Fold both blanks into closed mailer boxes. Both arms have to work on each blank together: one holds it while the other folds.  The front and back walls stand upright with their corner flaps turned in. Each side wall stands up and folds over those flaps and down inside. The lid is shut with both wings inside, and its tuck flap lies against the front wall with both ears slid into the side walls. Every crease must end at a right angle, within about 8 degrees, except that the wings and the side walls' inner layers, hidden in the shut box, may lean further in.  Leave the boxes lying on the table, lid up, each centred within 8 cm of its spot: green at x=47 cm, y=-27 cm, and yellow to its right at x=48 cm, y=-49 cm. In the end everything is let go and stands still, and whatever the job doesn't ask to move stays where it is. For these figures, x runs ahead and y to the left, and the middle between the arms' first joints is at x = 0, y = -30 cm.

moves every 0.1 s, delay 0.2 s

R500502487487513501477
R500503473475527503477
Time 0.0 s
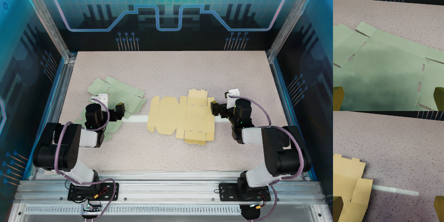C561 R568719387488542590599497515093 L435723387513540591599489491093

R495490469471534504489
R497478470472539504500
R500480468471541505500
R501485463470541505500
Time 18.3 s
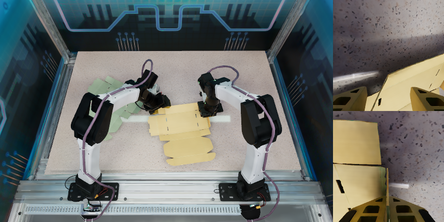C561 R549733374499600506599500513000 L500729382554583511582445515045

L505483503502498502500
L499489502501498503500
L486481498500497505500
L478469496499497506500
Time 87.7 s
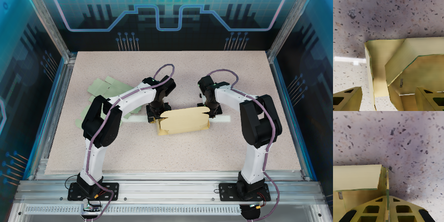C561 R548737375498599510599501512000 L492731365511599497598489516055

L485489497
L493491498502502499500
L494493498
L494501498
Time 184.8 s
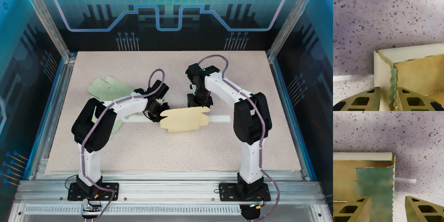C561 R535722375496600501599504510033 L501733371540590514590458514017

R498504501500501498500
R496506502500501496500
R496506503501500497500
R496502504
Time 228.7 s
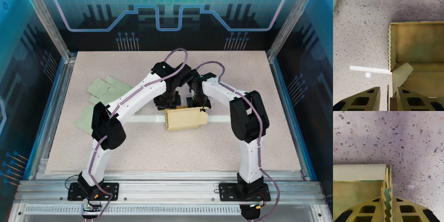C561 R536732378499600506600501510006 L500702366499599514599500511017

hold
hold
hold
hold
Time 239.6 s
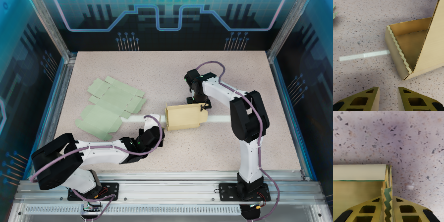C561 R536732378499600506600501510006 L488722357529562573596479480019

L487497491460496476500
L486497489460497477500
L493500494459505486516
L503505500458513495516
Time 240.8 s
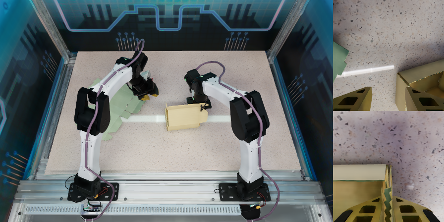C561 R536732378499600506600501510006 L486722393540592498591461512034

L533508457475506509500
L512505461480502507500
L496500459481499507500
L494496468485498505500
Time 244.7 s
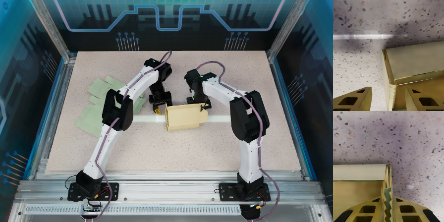C561 R536732378499600506600501510006 L499731376525591468597478513034

R501500499500500500510 L497510506506499505500
R501500498499500500500 L498506505505499504500
R501499502493500499500 L498502504504500502500
R501498507486499499500 L498501504504500502500
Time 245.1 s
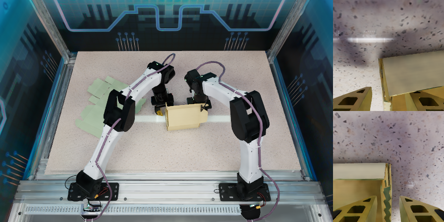C561 R537732378499600505600500510022 L500734376522593471597481513034

R500488511488499503500 L498501504504500502500
R502479507491499507500 L498501504504500502500
R508470499493499509500 L498500503503500502500
R506466501496499510500 L498497502503500501500
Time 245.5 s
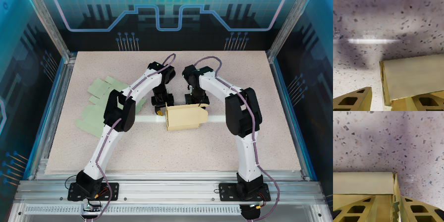C561 R535730381499600497600501509022 L500734377521593471597482513034

R501473504499498509500 L497496501504499505495
R498480504501497508500 L496496499504499509495
R505482505502497517495 L497496499503499511490
R515480507503497527495 L497496498502500512490
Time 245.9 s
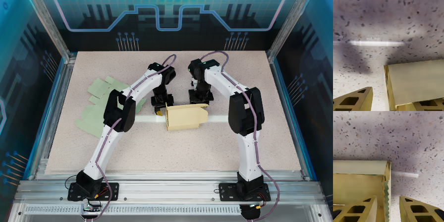C561 R537725381493599492599508508022 L499735377518595474598485513032

R526478507504499533491 L496496499500499512490
R528476509506499536493 L494505497498499513490
R521476511509497538500 L491515494494499512490
R516477510510496539500 L491522492492499510492
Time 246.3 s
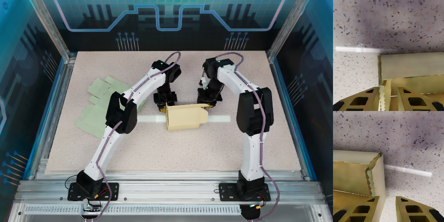C561 R545723380473596487596527504013 L502729379512598482599490512017

R513480492509495541495 L491522491492500507495
R512482476508496543495 L493521492493500506495
R512485464507497543495 L494521492493500505500
R512483463509498543500 L494522492493500505500
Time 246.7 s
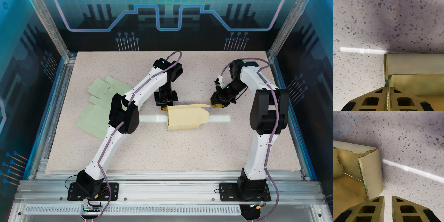C561 R555721379443581488582558500005 L501728379508598483599494512002

R498488455509499535500 L494522492493500505500
R484495446508500528500 L494522492493500505500
R480493460506499518500 L494521492493500505500
R487488487510500511500 L494521492493500505500
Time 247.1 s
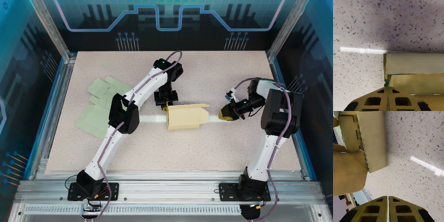C561 R560723363418556487557582497000 L501728379508598483599494512000

R495486509513501507500 L494520492493500505500
R496488508511501505500 L494520492493500505500
R497489507509501504500 L494520492493500505500
R497489506509501504500 L494520492493500505500
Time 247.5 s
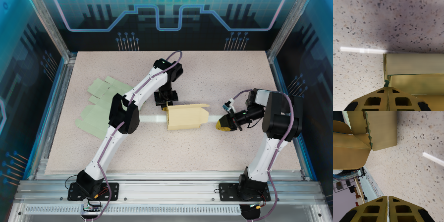C561 R557723355414549486549587497000 L501729379508598483599494512000

R497489506508501504500 L494520492493500505500
R497489506508501504500 L494520492493500505500
R498491505506501503500 L494520492494500505500
R498495503504501502500 L494520492494500505500
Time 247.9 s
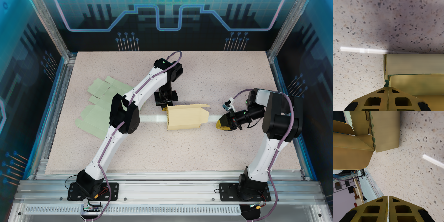C561 R557722355413548488548588500000 L501729379508598482599494512000

R499499501 L494520492494500505500
L494520492494500505500
L494520492494500505500
L494520492494500505500
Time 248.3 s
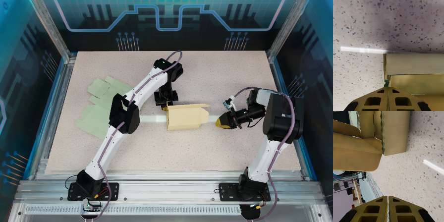C561 R556721356412547491547588503000 L501729379508598482599494512000

L494520492494500505500
R500500500 L500500500500500500500
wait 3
L499498500499502496500
L499495501498505492500
L498496501498505492526
L500496499498504492526
L499497498498502493516
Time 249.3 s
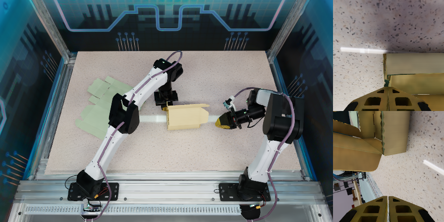C561 R556721356412546491546589503000 L501729379509598482599493511004

L500496498498502493500
L505493501500502492500
L510488504503502491500
L510486506504502491500
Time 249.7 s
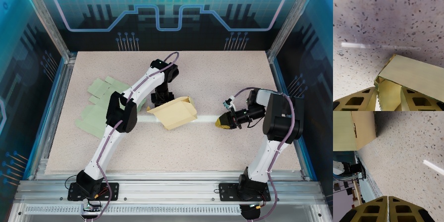C561 R556721356412546491546589503000 L498731378509597477599494511025

L509485506504502492500
L508484506504502492500
L508484506504502492500
L507484506504501493500
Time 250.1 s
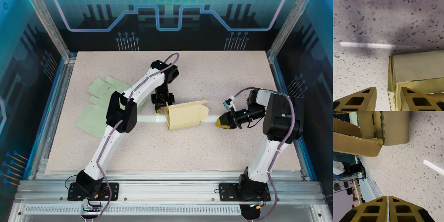C561 R556721356412546491546589503000 L498732377510597476599493511025

L506484504504501495500
L504485503504500496500
L502488503503500497500
L500493502
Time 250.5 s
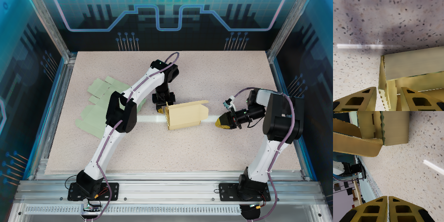C561 R556721356412546491546589503000 L500730378514596478599487509025

hold
L499505499
L499505499
L499505499
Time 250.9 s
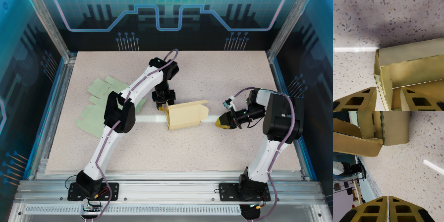C561 R556721356412546491546589503000 L501727379517597480598485508025

L499504499
L499504500
L499504500
L500504500
L500503499
L499503500
L499503500499496501514
L498502501500492501514
L497501500500489501507
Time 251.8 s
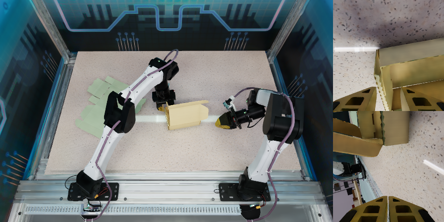C561 R556721356412546491546589503000 L501727379516597480599485508028

L497497500500487500500
L499487504503490498500
L501481506504493497500
L501480507505495497500
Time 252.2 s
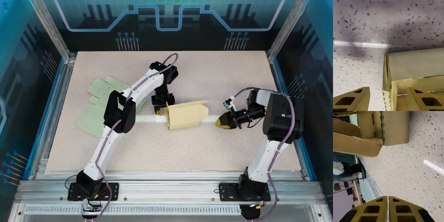C561 R556721356412546491546589503000 L499732376514596477598489516039

L500484505504496497500
L500488504503497498500
L500491504503497499500
L500495504502497500500
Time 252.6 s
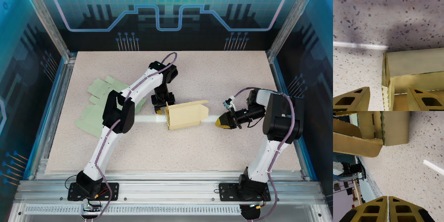C561 R556721356412547491546588503000 L500731377516596479598488518039

L500500503
L499503502501498502500
L499506501501498504500
L499508500501499505500
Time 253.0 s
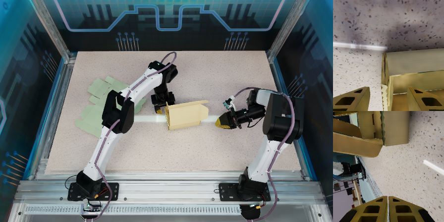C561 R556721356412547491546588503000 L500731378516597480597488519039

L499511501501499506500
L498511502501499506500
L498511502501499505500
L499511501501500505500
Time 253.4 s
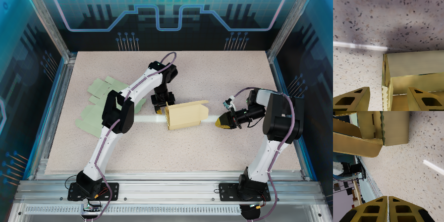C561 R556721356412547491547588503000 L499731378516597480597488521039

L499511501500500505500
L499510501500500504500
L500510500500500504500
L500510500500500504500
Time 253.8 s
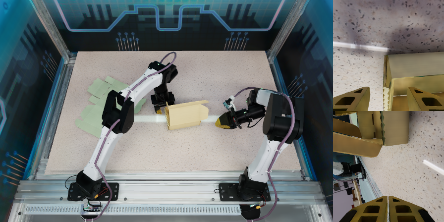C561 R556721356412547491547588503000 L499731378515597481597489521039

L500508500500500503500
L500505501
hold
L500499502
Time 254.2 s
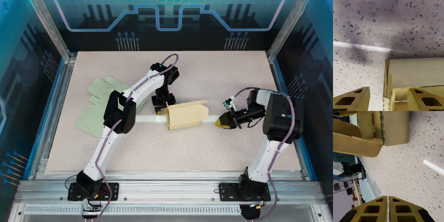C561 R556721356412547491547588503000 L499734378512597480597492521039

hold
hold
hold
L498501498499501503495
